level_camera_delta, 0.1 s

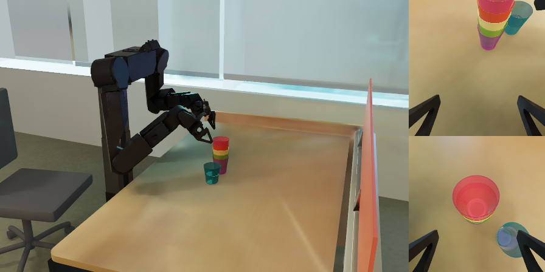R 11 653 1774, 67 71 21, 30 0 -96, 99. L 3 685 1976, 36 71 -60, -85 0 -52, 99. Camera 836, 0 34 94, 100 0 0

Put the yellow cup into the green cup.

done
